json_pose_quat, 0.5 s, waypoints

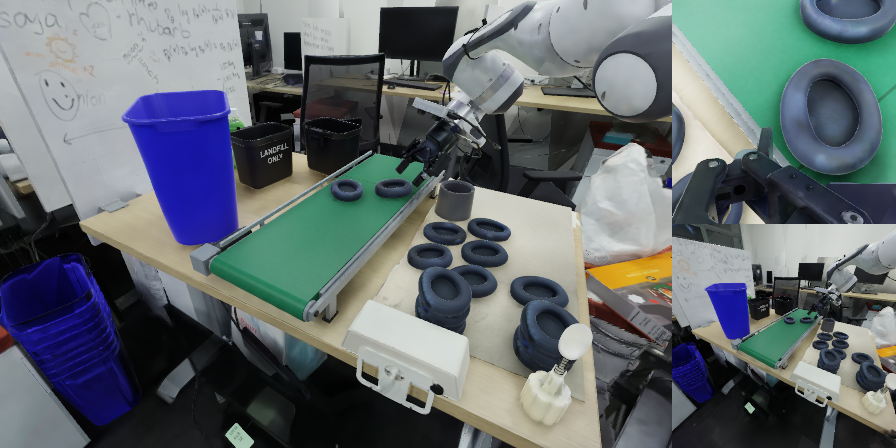R 762 -92 111, 15 67 -73, 97 -24 -3, 89. Camera 180 481 465, 72 -45 -53, -53 -85 0
{"arm": {"position": [0.762, -0.092, 0.111], "rotation": [0.238, -0.736, -0.567, -0.283], "gripper": 0.089}}

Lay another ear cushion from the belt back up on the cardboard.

{"arm": {"position": [0.767, -0.079, 0.093], "rotation": [0.230, -0.736, -0.567, -0.290]}}
